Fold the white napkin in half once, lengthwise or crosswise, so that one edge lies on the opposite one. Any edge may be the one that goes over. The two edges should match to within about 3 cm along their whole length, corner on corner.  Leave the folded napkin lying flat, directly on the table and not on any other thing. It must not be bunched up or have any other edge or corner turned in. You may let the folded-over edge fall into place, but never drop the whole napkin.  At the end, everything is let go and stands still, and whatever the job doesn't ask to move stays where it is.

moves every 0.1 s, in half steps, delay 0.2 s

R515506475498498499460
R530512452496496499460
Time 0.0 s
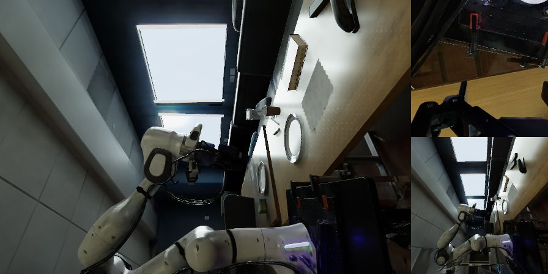C498 R693530296497596527583487555089e674414384

R552522415492494498460
R570532388490492497461
R585542363490492497472
R593552347490490497482
R599564334490490497493
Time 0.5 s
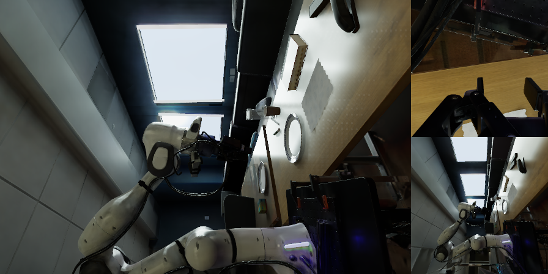C498 R699532286498598521581490558049e676412376

R601574324490488499500
R602586322490488499500
R602594322488488499500
R598602328488488497500
R592604334488488497500
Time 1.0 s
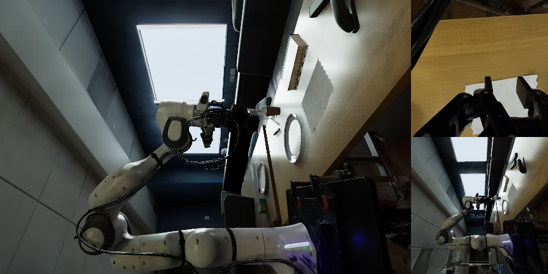C498 R716542259498599511577494563036e689412348

R585602347488488497500
R580596358488488497500
R569584376488490497500
R562572393491492495500
R541546424493494496500
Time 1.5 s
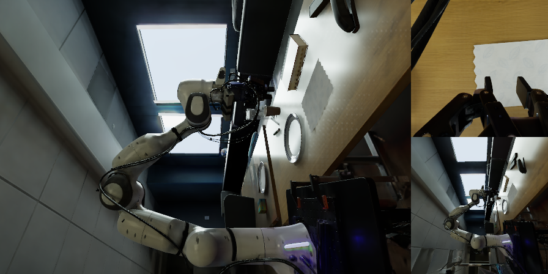C498 R731559233498600503573499569036e704422323

R526524451495496497500
R514508471
R509498482
R508494488
R506496491
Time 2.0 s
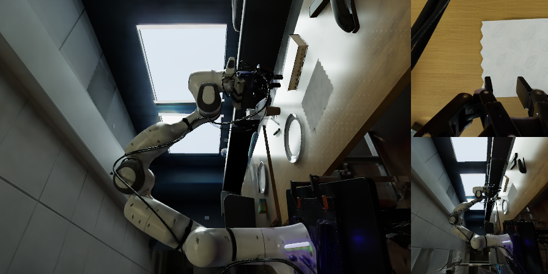C498 R736567223498600501571501571036e709431313

R506498493
R503500497
hold
hold
hold
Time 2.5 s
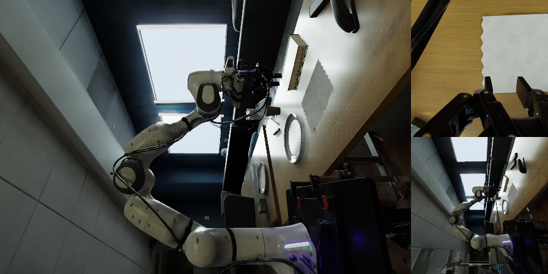C498 R737566222500600499570501571036e709431313

hold
R500522494
R501544488
R501576480500498500500
R503602474
R504624470502496501500
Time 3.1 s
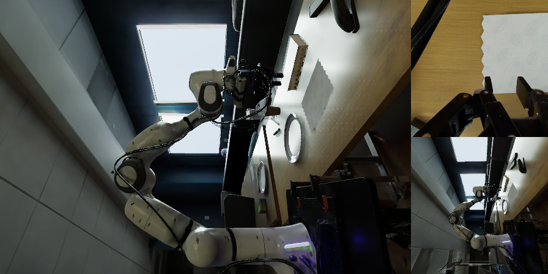C498 R737569221500600499570501571036e710433311

R504634470
R505634472
R507630475501496498500
R508612477
R507596481
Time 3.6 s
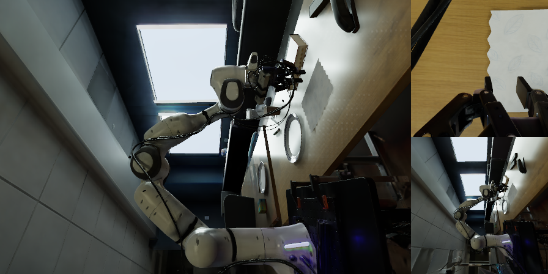C498 R737591218499600500569501572036e714445301

R507558483
R508528486
R508506488
R506494491
R505492495
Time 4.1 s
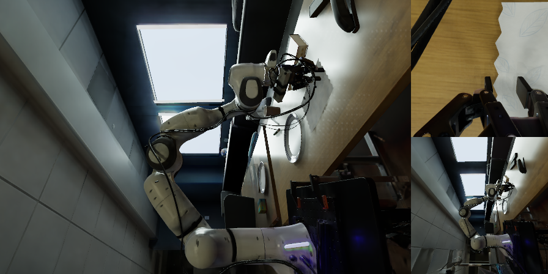C498 R737606216499600500568501573036e716457294

R504494499
R501496502
R501498504
R499498504
R499498504
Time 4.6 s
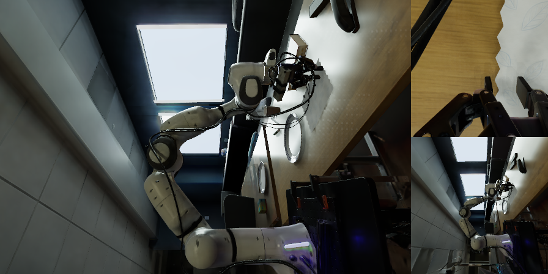C498 R738606215500600499568500573036e715457294

R499498504
R499498504
R499498504
R499498504
R499498504
R499498502
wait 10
R498506499
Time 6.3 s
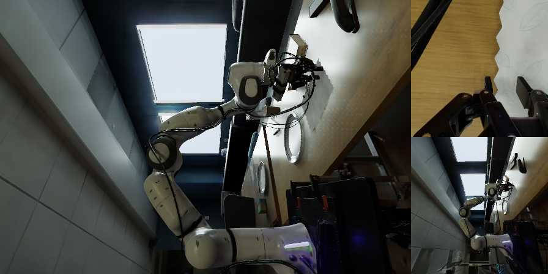C498 R738605215500600500568500573036e715457294

R498512499
R496514499
R496520499
R496526499
R497528497
R499532498
R500534494
R500534492
R501536488
R502536486
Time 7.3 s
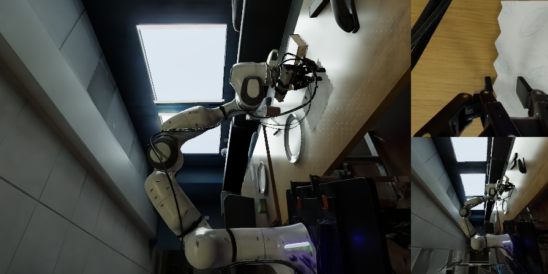C498 R738608217500600501568499573036e715458294

R504536485
R504540486
R503546488
R501550490
R500500500500500500500
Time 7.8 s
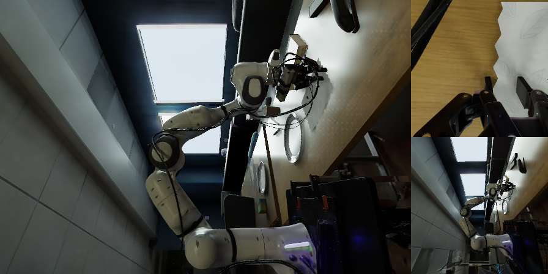C498 R738609217500600501568499573036e715459293

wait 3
R500498500
R500494500
R500494500500500500464
R500494500500500500464
R499496502500500500467
R499498502500500500478
R499498502500500500489
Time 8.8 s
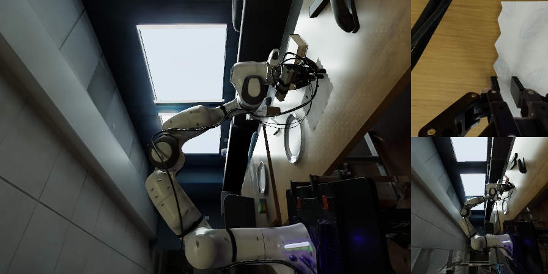C498 R738608216500600501568499573017e715459293

R499498502500500500491
R499498502500500500491
R499498502500500500491
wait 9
R493476494
R489454487
R474420472495500505491
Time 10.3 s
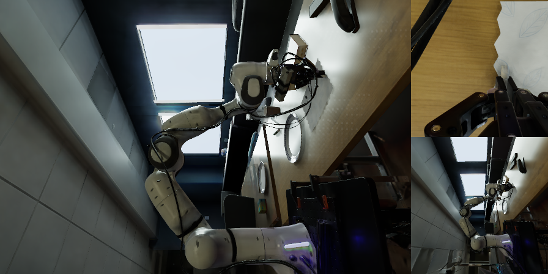C498 R738608216500600501568499573009e715458294

R462394463492500508491
R462378465485500517491
R466372472479502523491
R495386505471502531491
R524402533465502536491
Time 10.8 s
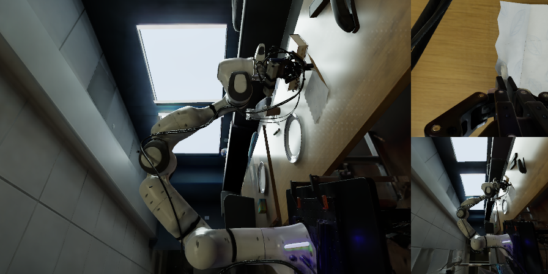C498 R733593209496600496567505574009e714450298

R556438563459502538491
R575468576455502537491
R575510576444500545491
R569538566434498551491
R557560542427496557491
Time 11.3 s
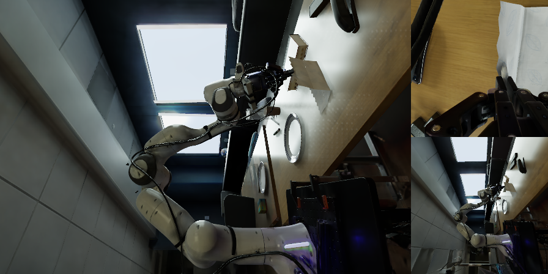C498 R737578217473593477562536570009e730442316

R551574518421494562491
R550566493425490556491
R548550476432490552491
R553526467446488537491
R560510469460490524491
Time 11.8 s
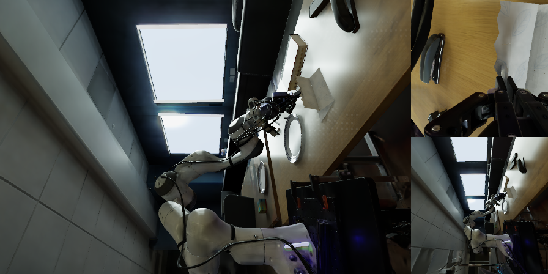C498 R743590234444566450543575551009e760461343

R554496467472492511491
R546488469482494505491
R539486471487494501491
R534488474490496499491
R531490477490496499491
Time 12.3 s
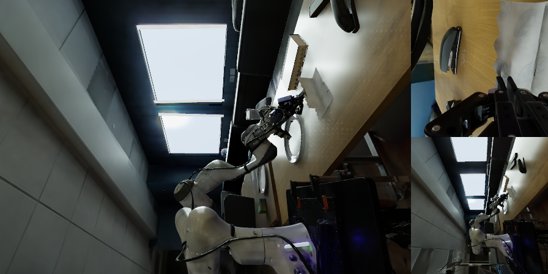C498 R747594233438548439530587538009e768479355

R532492482492496500491
R527496485492496500491
R519498491494496500491
R509500496
hold
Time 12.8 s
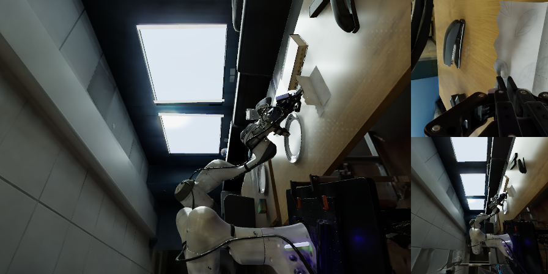C498 R750592230439547436530588536009e768481355

hold
hold
hold
hold
hold
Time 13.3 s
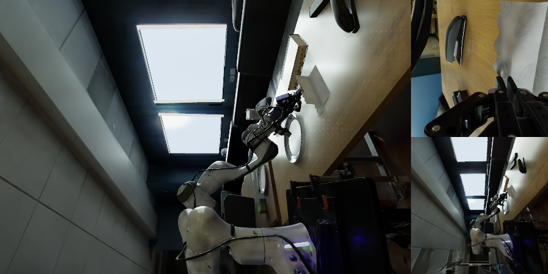C498 R751593230439545435529589534009e768483356

R499502504
R499502504
R499502504
R499502504
R499502504
R499502504
R499502504
R499502504
R499502504
R499502504
R501502504
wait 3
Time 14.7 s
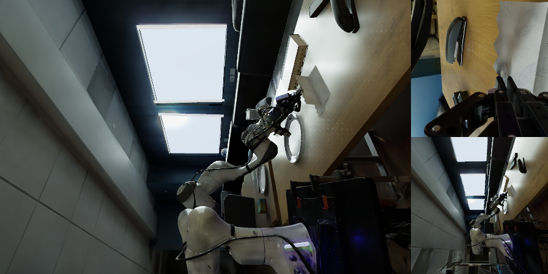C498 R751592230439545435530589534009e768483356

hold
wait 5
R512504509
R521508520
R534512534
R542512543
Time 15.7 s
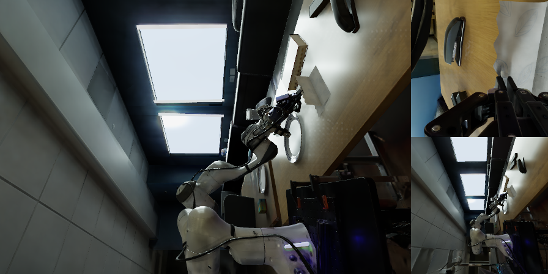C498 R751593231439546435530589535009e768482356

R547510548
R550512553495504503491
R546512554501504496491
R544512551508506488491
R536516545524506473491
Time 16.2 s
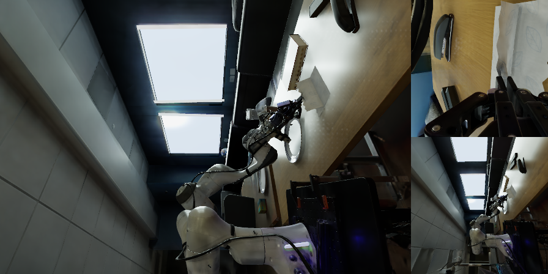C498 R759597238441549436530587539009e768481358

R531520539540508461491
R519526530555506451491
R508526523563506443491
R500514515547506457491
R495500511530506473491
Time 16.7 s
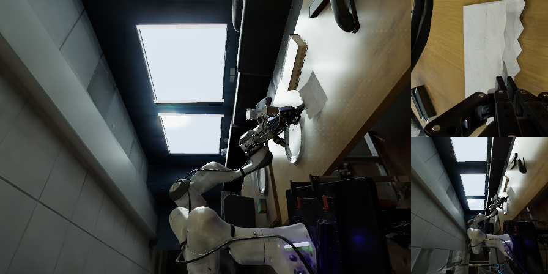C498 R767603246452570447545572553009e766472353

R497496518514504487491
R501504527507502498491
R500512531
R496514524
R491508512
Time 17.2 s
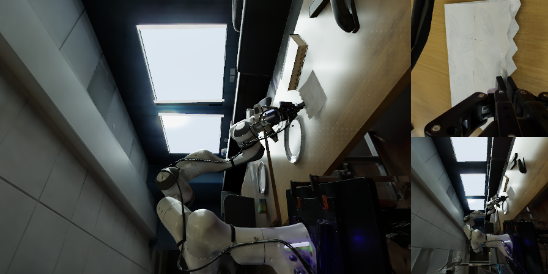C498 R768602245464585461557553562009e758459337

R490504499
R489500493
R492500490
R494500490
R498500491
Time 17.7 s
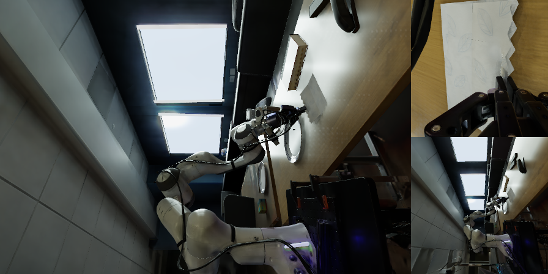C498 R768604249463585462557553563009e758459339

R502500494
R503500497
R505500497
R505500497
R503500497
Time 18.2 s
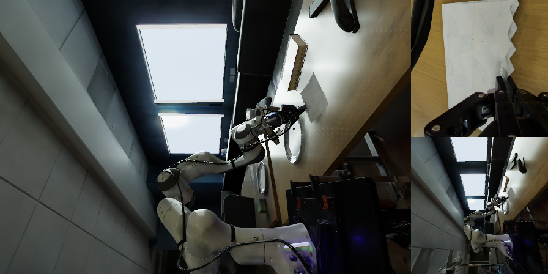C498 R767604248462584462557554562009e758459339

hold
hold
hold
hold
hold
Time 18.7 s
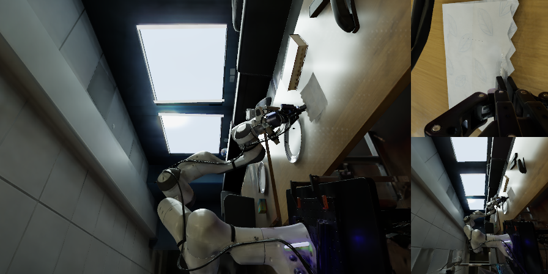C498 R767604247462584461556554562009e759460339

R500500500501500498515
R500500500501500498515
R500500500501500498515
R500500500501500498506
hold
hold
